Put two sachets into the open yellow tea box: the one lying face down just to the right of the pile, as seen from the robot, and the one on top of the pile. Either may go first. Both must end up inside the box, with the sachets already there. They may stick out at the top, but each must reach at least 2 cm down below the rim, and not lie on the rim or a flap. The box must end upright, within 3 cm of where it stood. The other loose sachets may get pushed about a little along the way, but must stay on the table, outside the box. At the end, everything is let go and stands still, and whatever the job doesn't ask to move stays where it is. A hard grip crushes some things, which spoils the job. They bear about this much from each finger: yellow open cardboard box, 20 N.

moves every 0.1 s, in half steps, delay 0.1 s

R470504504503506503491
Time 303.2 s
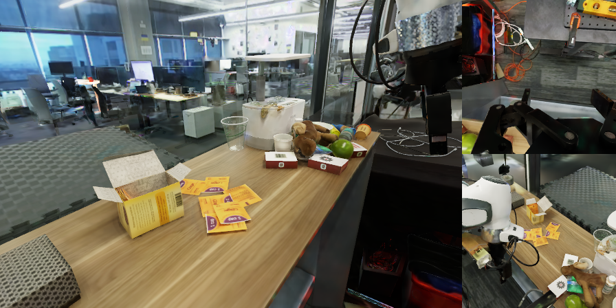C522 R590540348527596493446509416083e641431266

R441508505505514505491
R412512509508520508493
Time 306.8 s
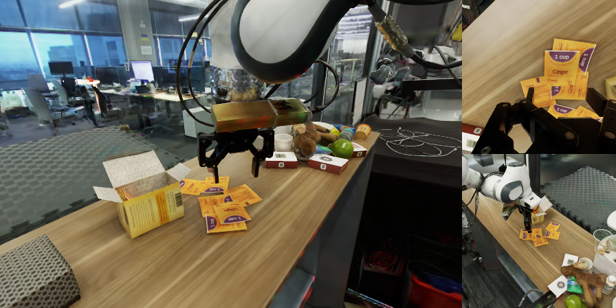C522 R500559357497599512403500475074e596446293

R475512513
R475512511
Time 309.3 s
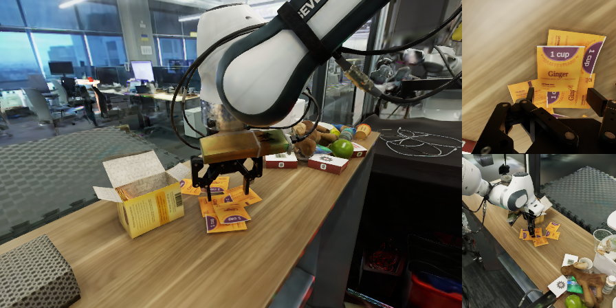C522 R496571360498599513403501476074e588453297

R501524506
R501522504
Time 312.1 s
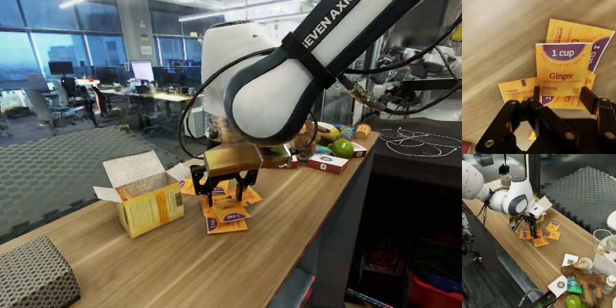C522 R493573363492598519405498468059e588453297

R500338471539486519490
R494340472539488519490
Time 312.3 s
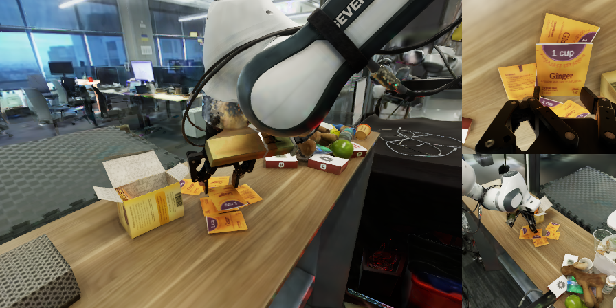C522 R491563362486595528407497463059e592448293

R472356477538488521490
R454372484538488521490
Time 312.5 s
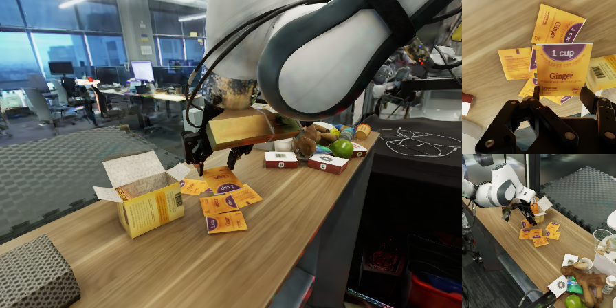C522 R489551360480591537409497458059e596444288

R436408494534488520490
R424438501531490519490
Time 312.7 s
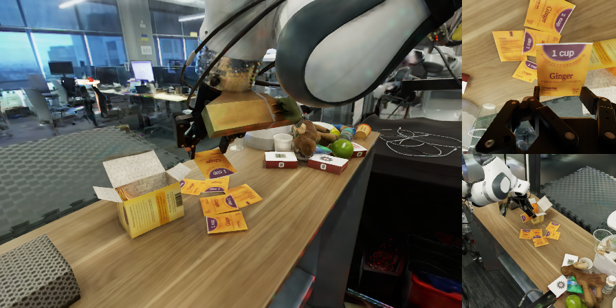C522 R485542359473585545412497453059e599441285

R420460509527492516490
R408474518527492516490
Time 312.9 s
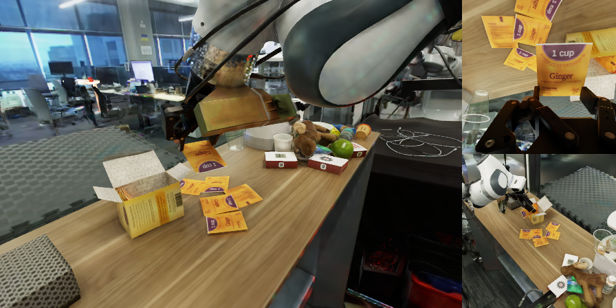C522 R480538358468580550414497449059e599441284

R399486522527492516490
R398494524525494516490
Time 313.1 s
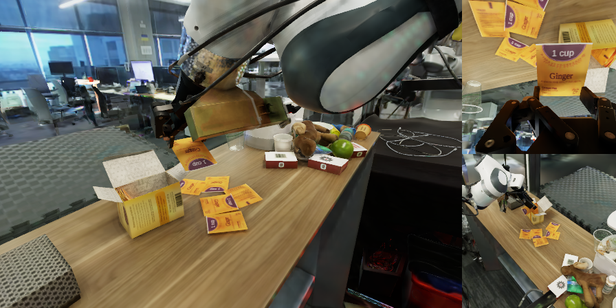C522 R475536358463576554416497446059e596442284

R415496524520496513490
R427502523518498512490
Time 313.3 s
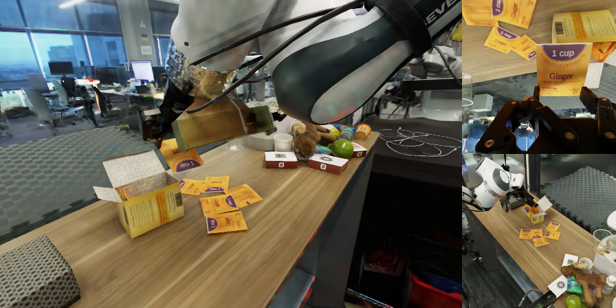C522 R469537358460572556417498444059e592445284

R437504523518498510490
R444504520518498510490
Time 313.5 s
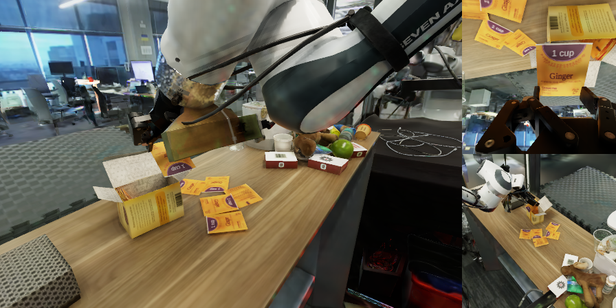C522 R465538359458569558418498442059e589447284

R449504519514498509490
R453500516512498511490
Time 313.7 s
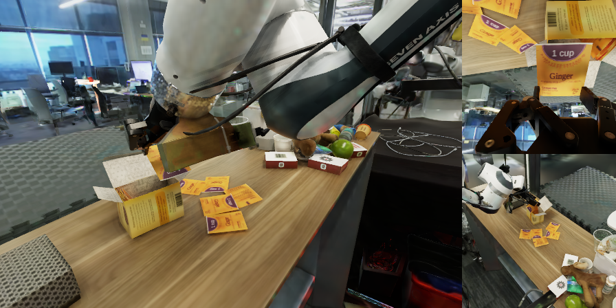C522 R463540359456567560419499441059e586449284

R458496515512500511490
R462494516512500509490
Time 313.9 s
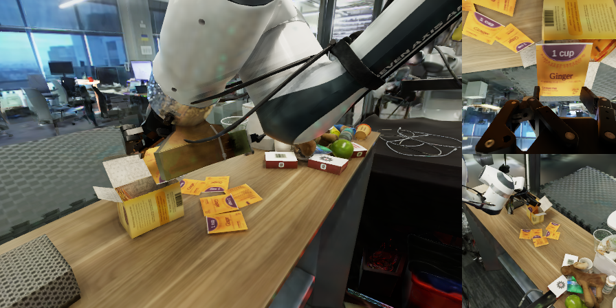C522 R461541360454565561420500440059e584451283

R462494514510500508490
R462492512510500508490
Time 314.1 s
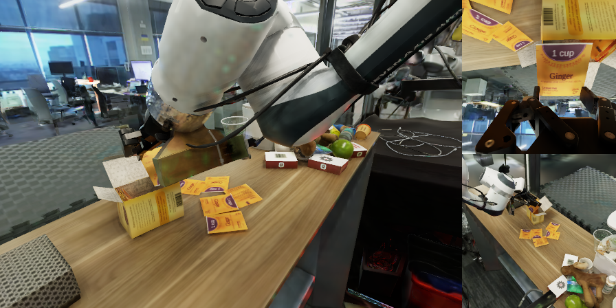C522 R460542360453564562420500440059e583452283

R467490511508500508490
R471486512508500508490
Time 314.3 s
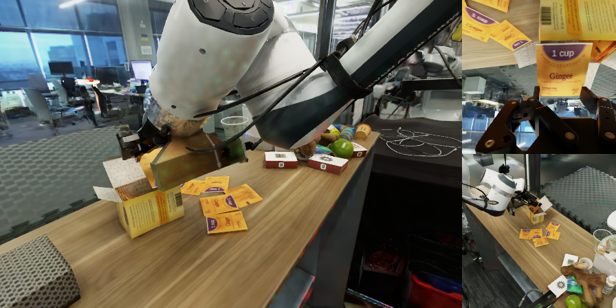C522 R459543360453562562421500439059e581453283

R475484511506502508490
R479482510505502507490
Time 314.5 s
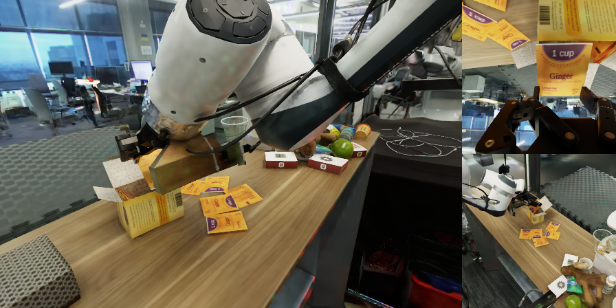C522 R458544360452562563421500439059e580454283

R480480508505502505490
R482480508505502505490
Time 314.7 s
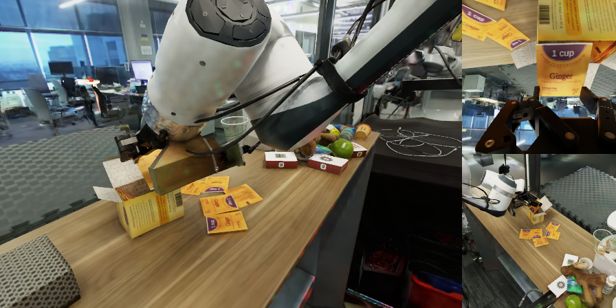C522 R457544361452561563421500439058e580454282

R484484507505502505490
R488490506
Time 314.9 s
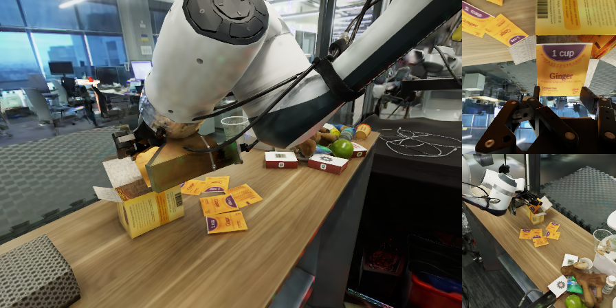C522 R456542361451560563421500439058e580454282

R495498503
hold
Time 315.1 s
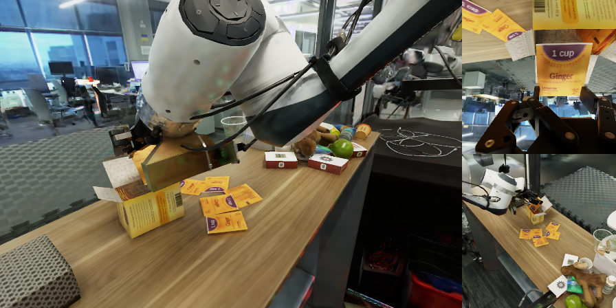C522 R455541361451559564420499439058e579455282

hold
hold
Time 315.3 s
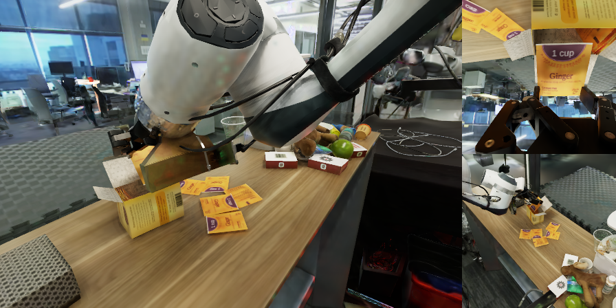C522 R455541361451559564420499440058e579455282

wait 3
R502518500498500502490
R500534500495500503490
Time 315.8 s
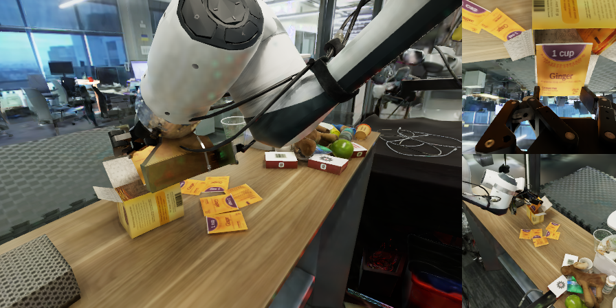C522 R455542362451558565420500440058e579455282

R500546500495498503490
R498544500495498503490
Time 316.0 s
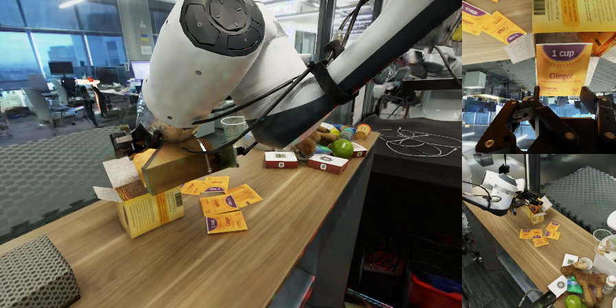C522 R455544362451559564420499440058e578456282

R496538501
R492530500
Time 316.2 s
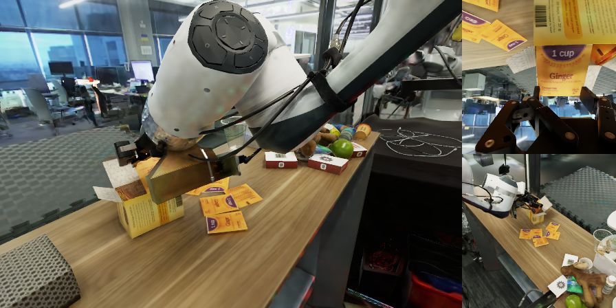C522 R456547362451559564420498440058e577457282

R490524498
R490522498
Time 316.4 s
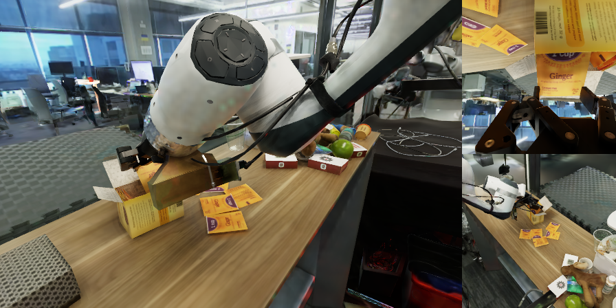C522 R456549362450559564420497440058e576458282

R492516498
R494516499
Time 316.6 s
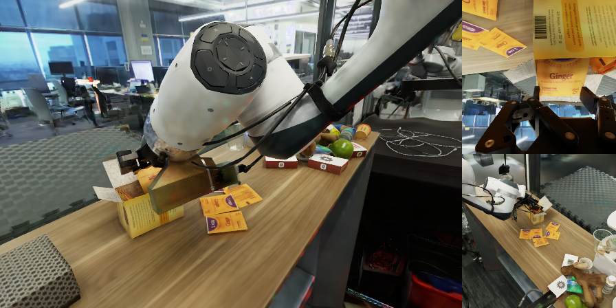C522 R456551362450559564420497440058e575459282

R494518499
R494518499
